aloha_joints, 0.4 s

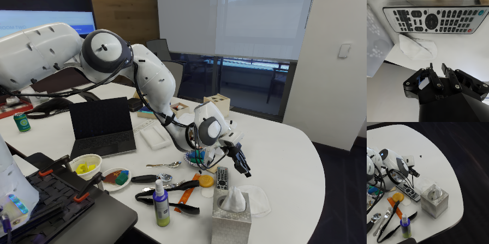R joints -16 72 -28 -81 -16 173 65, 607 -505 81, 15 -55 -82, 94 33 -5, 35. Camera -59 -620 646, 75 48 -46, 53 -85 -2
[-0.273, 1.253, -0.496, -1.412, -0.280, 3.018, 1.132, 0.40]

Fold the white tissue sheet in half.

[-0.294, 1.367, -0.518, -1.263, -0.241, 2.995, 1.193, 0.40]
